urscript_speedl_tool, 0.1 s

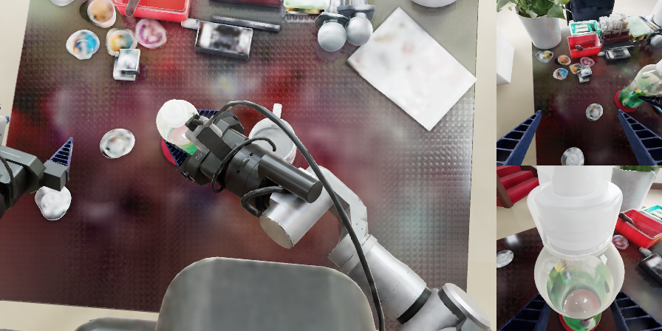R -119 1040 268, -74 41 54, 59 0 81, 65. L -321 911 228, 26 61 75, 95 -1 -32, 103. Camera 1159, 0 98 19, 100 0 0

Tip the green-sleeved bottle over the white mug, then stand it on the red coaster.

speedl(in_tool([-0.011, 0.007, -0.001, 0.00, 0.00, 0.00]), a=5) # right
rq_move(196) # right
speedl(in_tool([0.000, 0.000, 0.000, 0.00, 0.00, 0.00]), a=5) # left
rq_move(0) # left
